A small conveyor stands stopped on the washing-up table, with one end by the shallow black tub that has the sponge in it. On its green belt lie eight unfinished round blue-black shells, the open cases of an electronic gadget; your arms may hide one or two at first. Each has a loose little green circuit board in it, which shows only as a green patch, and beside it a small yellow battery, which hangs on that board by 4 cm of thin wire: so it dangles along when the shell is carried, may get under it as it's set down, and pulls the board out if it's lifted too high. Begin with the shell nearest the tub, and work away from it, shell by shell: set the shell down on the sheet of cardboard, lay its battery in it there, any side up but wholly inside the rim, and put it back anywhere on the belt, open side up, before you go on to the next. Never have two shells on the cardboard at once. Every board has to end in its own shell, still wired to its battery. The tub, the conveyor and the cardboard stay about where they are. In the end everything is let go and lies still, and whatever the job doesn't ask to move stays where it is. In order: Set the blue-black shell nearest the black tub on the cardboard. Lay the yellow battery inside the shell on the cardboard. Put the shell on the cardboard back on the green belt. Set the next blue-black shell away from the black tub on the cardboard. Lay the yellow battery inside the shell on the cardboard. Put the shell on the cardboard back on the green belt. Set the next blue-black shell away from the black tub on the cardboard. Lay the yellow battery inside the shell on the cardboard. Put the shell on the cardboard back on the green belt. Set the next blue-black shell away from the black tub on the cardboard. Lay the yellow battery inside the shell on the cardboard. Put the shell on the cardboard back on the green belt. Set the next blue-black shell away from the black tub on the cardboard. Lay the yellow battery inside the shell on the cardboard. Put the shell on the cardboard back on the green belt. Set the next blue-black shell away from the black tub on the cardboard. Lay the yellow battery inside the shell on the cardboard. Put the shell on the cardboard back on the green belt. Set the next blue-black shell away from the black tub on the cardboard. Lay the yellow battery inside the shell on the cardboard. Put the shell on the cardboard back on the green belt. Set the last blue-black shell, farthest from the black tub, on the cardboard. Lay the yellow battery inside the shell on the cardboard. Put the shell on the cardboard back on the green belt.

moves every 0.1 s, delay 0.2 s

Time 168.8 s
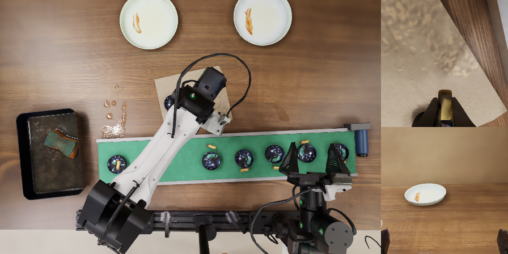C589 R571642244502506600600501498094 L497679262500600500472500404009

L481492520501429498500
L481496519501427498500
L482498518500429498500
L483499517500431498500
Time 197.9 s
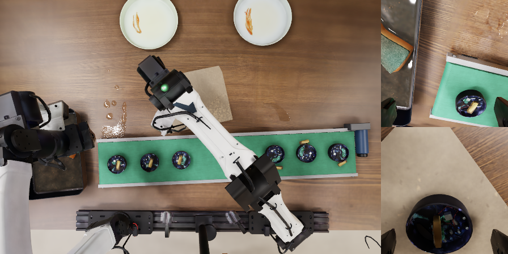C589 R486682271500600501410500545083 L422657243500600500595500532082

R501505497
R501504498
R501504499
R501502500
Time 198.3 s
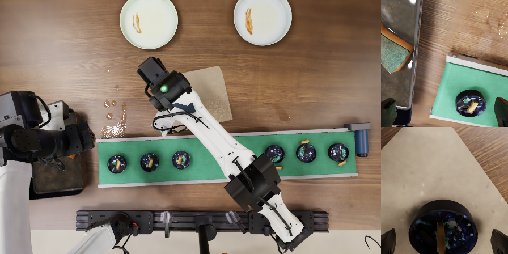C589 R486684269501600500410501544083 L422657243500600500595500532082

hold
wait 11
R500501500500501500464
R500501500500501500464
R500501499499501500483
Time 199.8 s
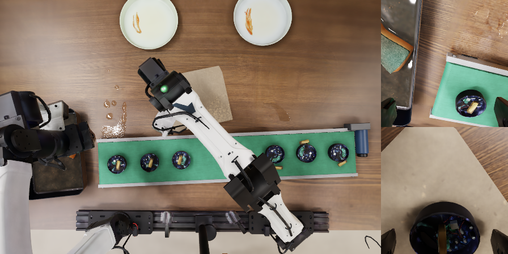C589 R486684269501600500410501544074 L422657243500600500595500532082

R500501499499501500492
R500501500500500500491
R500501500500500500491
R501480499502502501490
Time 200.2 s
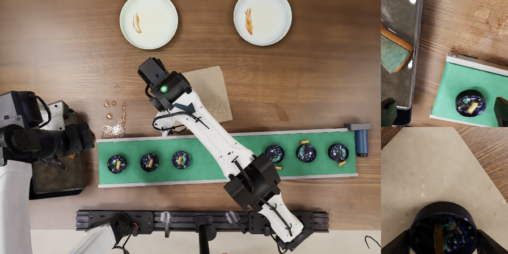C589 R486684270501600500410501544056 L422657243500600500595500532082

R501459499504503503490
R505449491503516503490
R508439485504529504490
R511439478506547506490
R515448471506561507490
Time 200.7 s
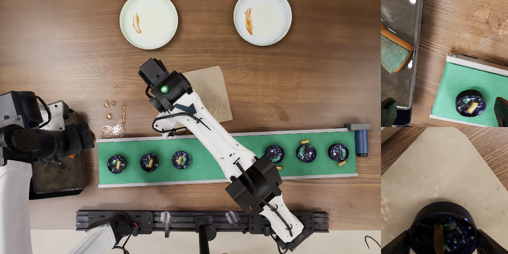C589 R488680267503600498414504550056 L422657243500600500595500532082

R522466458504570506490
R528479448502576505490
R535486438500579504490
R538488434501580504490
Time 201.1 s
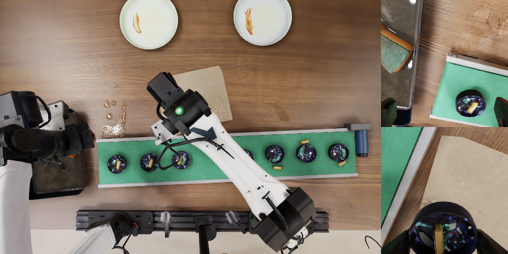C589 R496670256501600500453500588056 L422657243500600500595500532082

R533491442502576504490
R527494452502571504490
R515506471502553504490
R508515482502537504490
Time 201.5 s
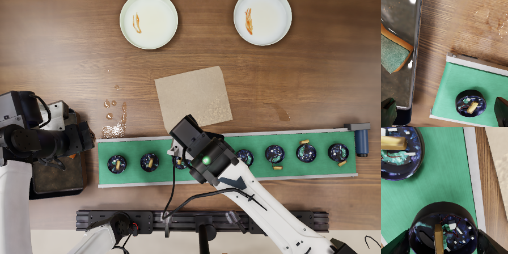C589 R509671234503600499524501597056 L422657243500600500595500532082

R503519492501518502490
R502517494499504500490
R499507498
R498503498
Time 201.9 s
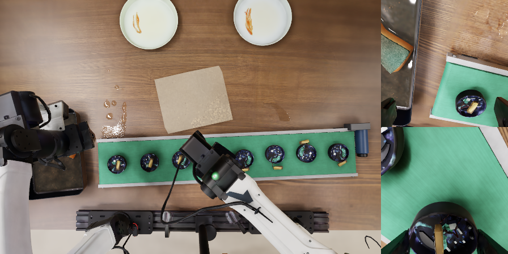C589 R513678228502600499556500583056 L422657243500600500595500532082

R499500498
R499500498
R499500498
R499500498
R499501498
R499500498
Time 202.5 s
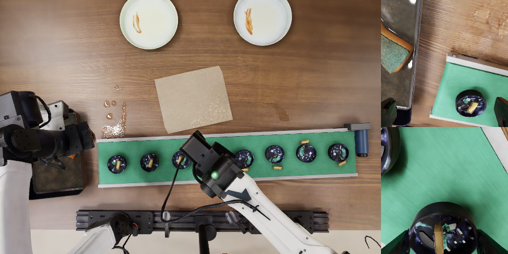C589 R513679228502600499556500583056 L422657243500600500595500532082

R499500498500499500528
R499500498500499500528
R498500499500499501517
R498498501
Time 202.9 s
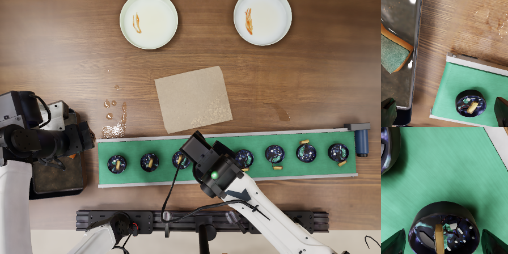C589 R514679227503600499556500583074 L422657243500600500595500532082

R499498500
R499498500
R496482503502501503500
R493465506504500505500
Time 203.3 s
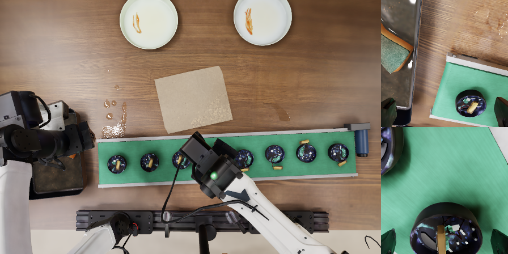C589 R513679227503600498555500583083 L422657243500600500595500532082

R502453511505511506500
R508446517506523507500
R534462513504534504500
R555481510502542502500
R562493505501545501500
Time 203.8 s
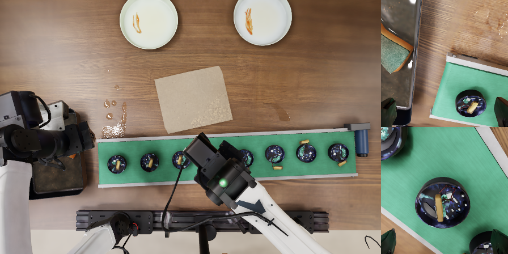C589 R518668228501600499566500575083 L422657243500600500595500532082

R560499501499545500500
R534507502500533500500
R515514501500521500500
R504512500500512500500
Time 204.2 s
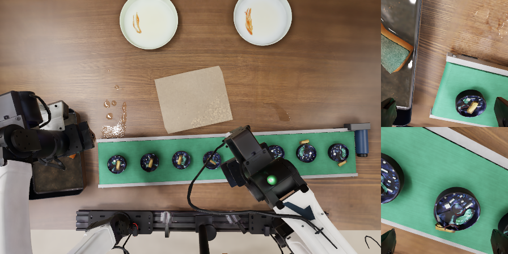C589 R535667229501600499590500544083 L422657243500600500595500532082

R503505501500508500500
R503501502499506499500
R502501502500505500500
R502500502500504500500
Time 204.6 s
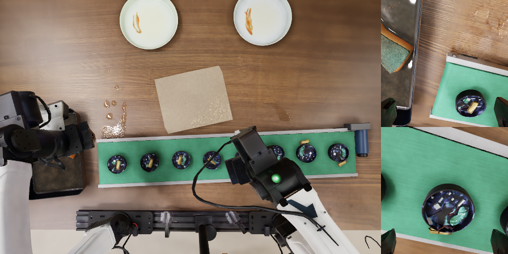C589 R537670228501600499594500534083 L422657243500600500595500532082

R502499502500504500500
R502499502500503500500
R502499502
R501499502
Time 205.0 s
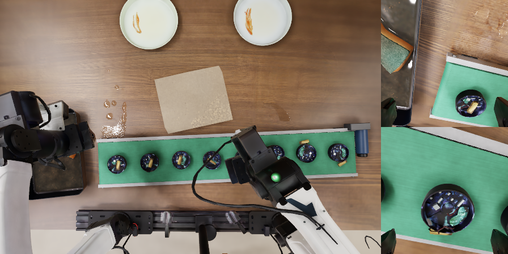C589 R538671228501600498595500532083 L422657243500600500595500532082

hold
hold
hold
R500505501
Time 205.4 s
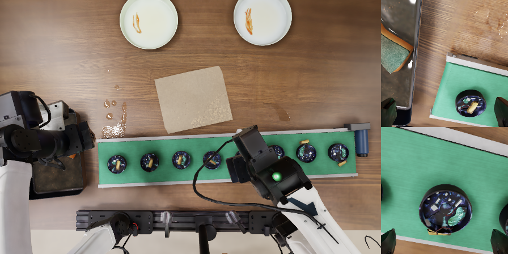C589 R538671229501600498595500531083 L422657243500600500595500532082

R501511502
R502519503500501500500
R505527499
R503524496
R501518494498498499500
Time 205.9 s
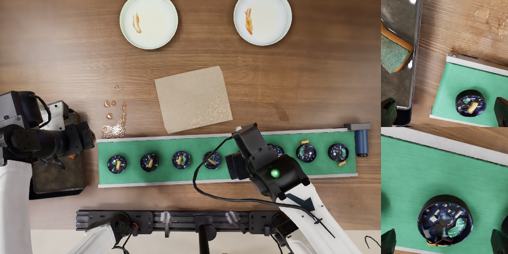C589 R538674231500600500595500530083 L422657243500600500595500532082

R500510495
R500506495
R500504495
R500504495
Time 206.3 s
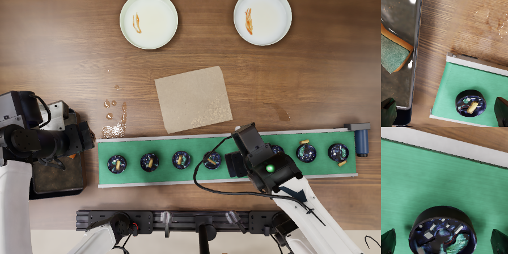C589 R538679231501600499596500529083 L422657243500600500595500532082

R500504496
R500502497
hold
hold
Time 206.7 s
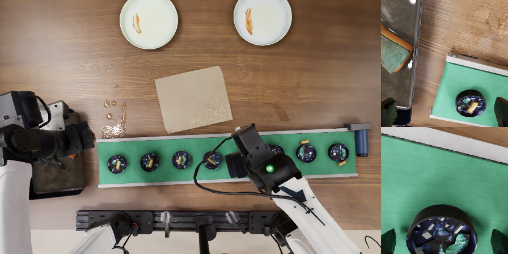C589 R538679230501600498596500529083 L422657243500600500595500532082

R500501499500499500464
R499500499500499500464
R499500499500499500483
R499500500500500500492
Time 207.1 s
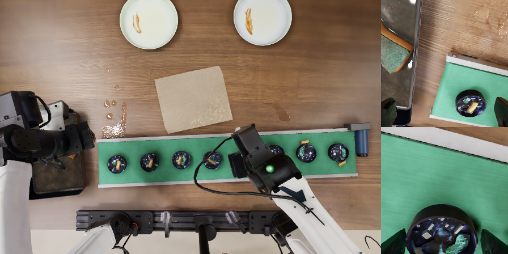C589 R539680230501600498595500530060 L422657243500600500595500532082

R499500500500500500492
R499500500500500500492
R497487504502500501490
R495474507504500502490
R495461509505500503490
R492451514507500504490
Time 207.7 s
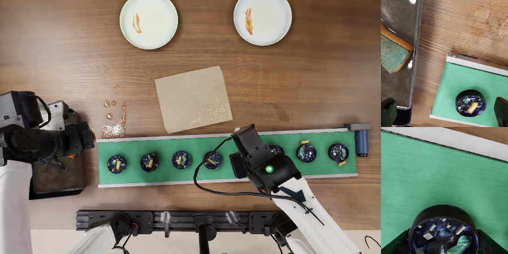C589 R539679229502600497595500530056 L422657243500600500595500532082

R491454520506501503490
R491462525504501502490
R487473537503501501490
R484484547
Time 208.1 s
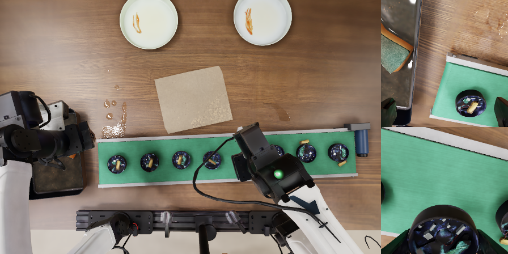C589 R538668231501600498595500530056 L422657243500600500595500532082

R477491561502500500490
R473493570
R472497572503499501490
R474500569
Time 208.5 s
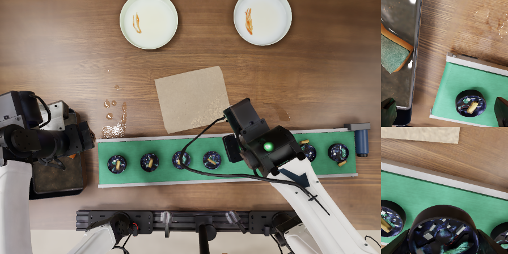C589 R530664245501600498595500532056 L422657243500600500595500532082

R479507560503499501490
R483513554504499502490
R489516545503499501490
R493517541501500500490
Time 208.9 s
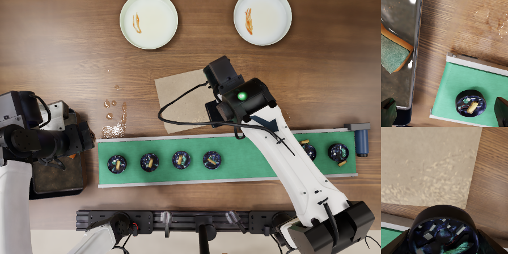C589 R519667265500600498594501534056 L422657243500600500595500532082

R493517541
R493518541
R496517536
R497517532
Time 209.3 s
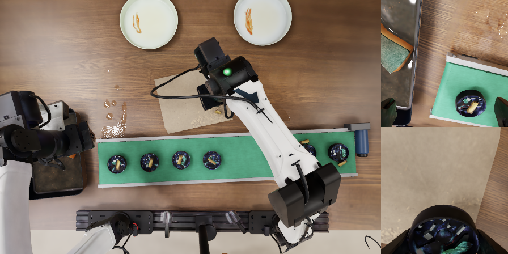C589 R514675277500600499593501536056 L422657243500600500595500532082

R497516518501500500490
R495516507500499499490
R498509503
R500504505
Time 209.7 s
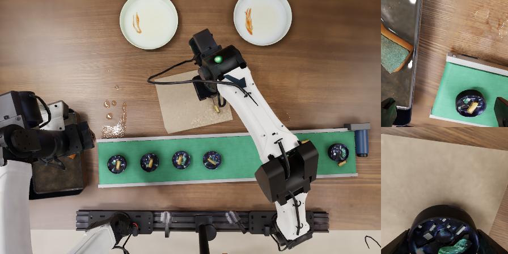C589 R512683283500600497593501536056 L422657243500600500595500532082

R499501505
R500500505
R500500505501500500523
R500500505501500500523
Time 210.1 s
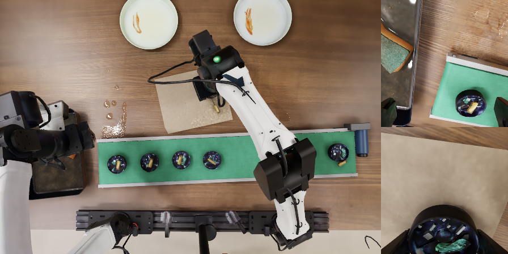C589 R512684283501600496593500536056 L422657243500600500595500532082

R499499505501500500515
R500498505
R500498503
R501499501
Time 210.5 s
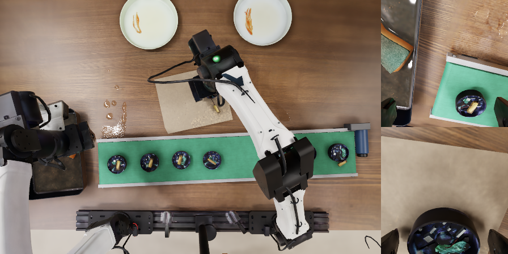C589 R511685284501600497593500537078 L422657243500600500595500532082

R500483503502500500500
R499467505504500501500
R500448502506500503500
R502435496507500504500
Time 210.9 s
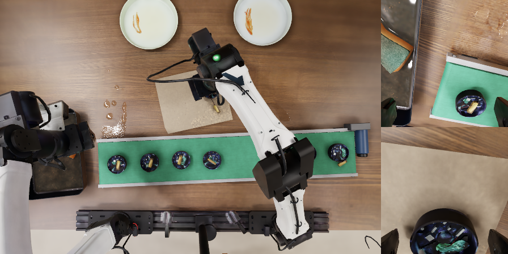C589 R511683284501600498593500537078 L422657243500600500595500532082

R508446481506500503464
R512459472507501504464
R513493469501500500483
R511523473495499497500
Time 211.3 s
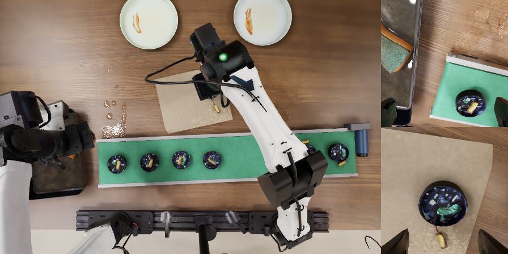C589 R513671281499600500593501537051 L422657243500600500595500532082

R505526483495499497500
R504514487496500498500
R502506492
R501505493
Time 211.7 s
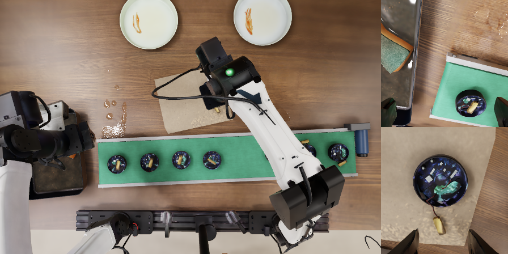C589 R516673276500600499593500537043 L422657243500600500595500532082

R501505493
R501505493
R501504494
R500501496
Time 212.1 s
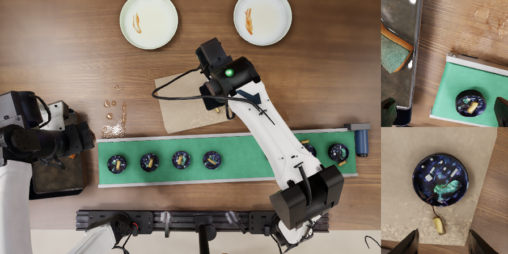C589 R516674275500600498593500537043 L422657243500600500595500532082

hold
hold
R500498500
R500498500
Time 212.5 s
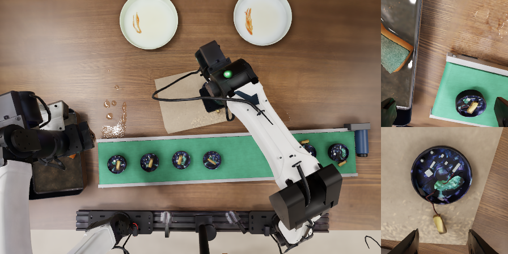C589 R516675274501600497593500538043 L422657243500600500595500532082

R500498500
R500497501
R500497501
R500497501
R500497501
R500497501
R500497501
R500497501
R500497501
R500497501
R500497501
R500498501
hold
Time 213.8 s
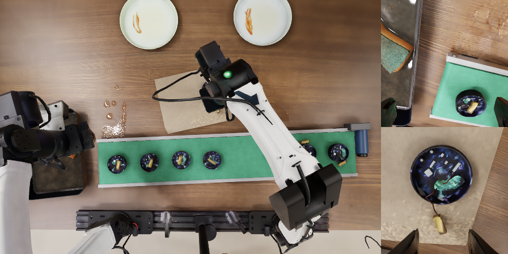C589 R516675273501600497593500537043 L422657243500600500595500532082

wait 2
R499492498503493501491
R499484496506486503491
R500495488505477502495
R501511481502471500500
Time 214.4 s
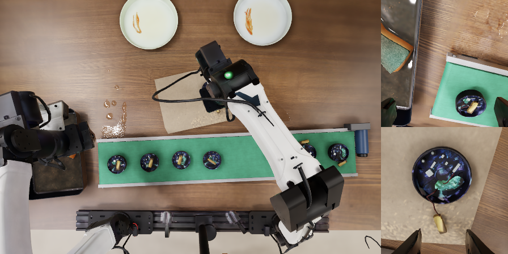C589 R516674274500600499592500539036 L422657243500600500595500532082

R502535479496476496500
R503550481492483494500
R502543488493490495500
R503539490493494496500
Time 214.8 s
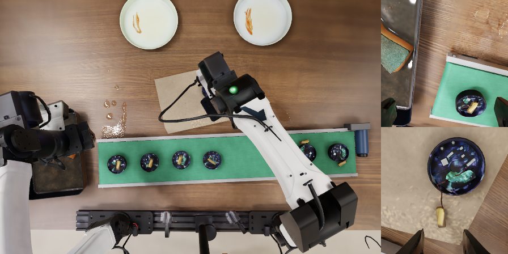C589 R516676270497600504581500558034 L422657243500600500595500532082

R503531490493495496500
R502524491494496497500
R502521492495497497500
R502521492495497497500
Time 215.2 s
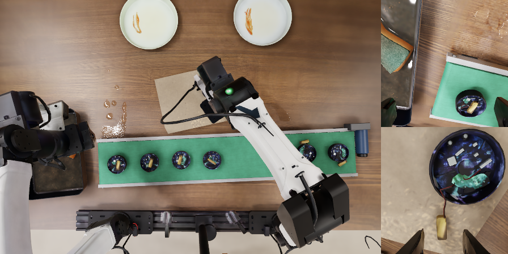C589 R516680270498600503580500561034 L422657243500600500595500532082

R503520492495497496500
R503520492495497496500
R502517493496498497500
R501510495497499498500
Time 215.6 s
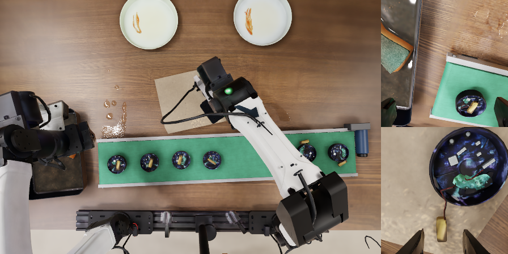C589 R516682269499600501579500561034 L422657243500600500595500532082

R500504499
hold
hold
hold
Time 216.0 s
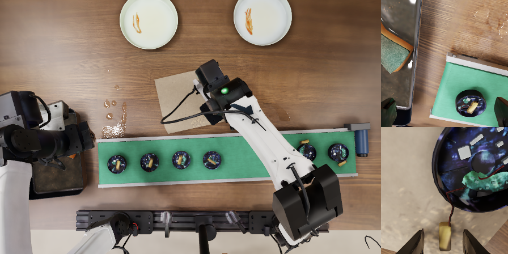C589 R517686267501600498578500562034 L422657243500600500595500532082

hold
R499499501500500500472
R499499501500500500472
R499499501500500500489
hold
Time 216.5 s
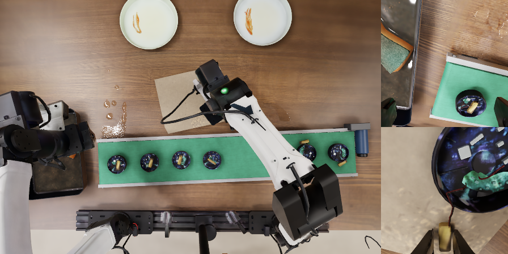C589 R517686267501600497578501563009 L422657243500600500595500532082

R499499502
R499499502
R497481506504500502491
R495463509506500504491
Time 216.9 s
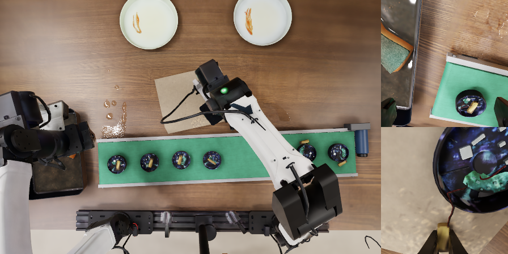C589 R517686267501600497578501563009 L422657243500600500595500532082

R495460512506491503492
R497460514506482503492
R499473520504465502492
R503487526502452501492
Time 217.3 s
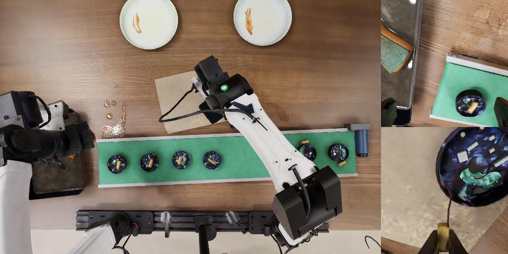C589 R516680269501600498574501567009 L422657243500600500595500532082

R500495531502441500492
R502503530500436499492
R501501529501434499492
R500497530502433500492
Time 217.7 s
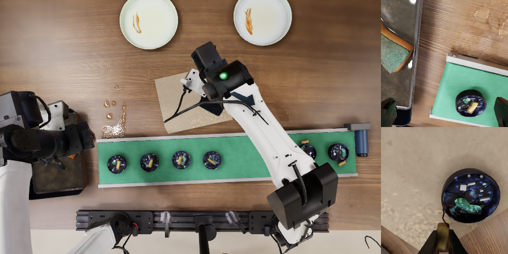C589 R513677276501600499538500592009 L422657243500600500595500532082

R500500527503446501492
R501505523503459501492
R501512507500474500492
R500516495498484499492
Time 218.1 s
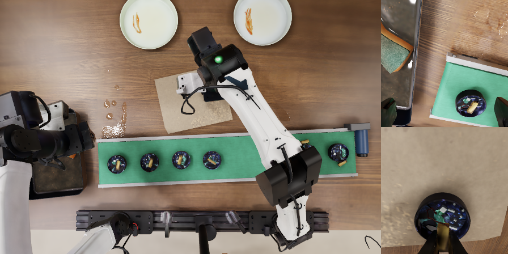C589 R511678284500600501479499598009 L422657243500600500595500532082

R501511494498492499492
R504509493498496498492
R504506495
R504505495
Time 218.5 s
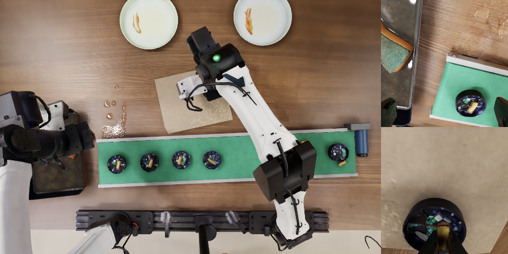C589 R510681285501600501463499593009 L422657243500600500595500532082

R503504495
R503504495
R502503496
R501500498
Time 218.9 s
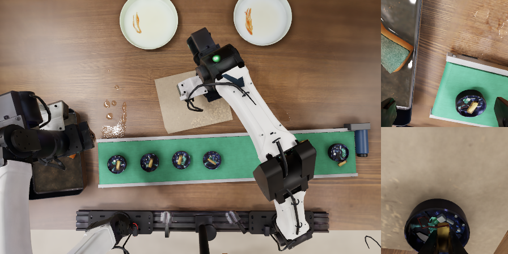C589 R511682284501600500461501592009 L422657243500600500595500532082

hold
R500497500
R500498500
R500498500
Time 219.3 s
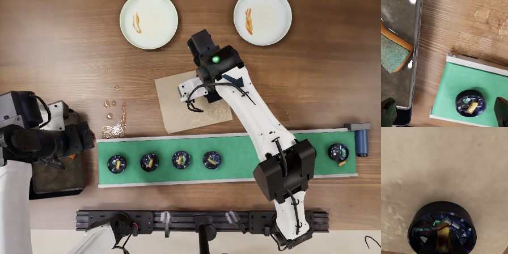C589 R511684283502600499461502592009 L422657243500600500595500532082

R500497500
R500497500
R500497500
R500498500
R500497500
R500498500
R500498500
R500498500
R500498500
R499498500
R499498501
R499498501
R500498501
R499498501500501501514
R499498501500501501512
R500498501500500501509
R500498502
R500498502
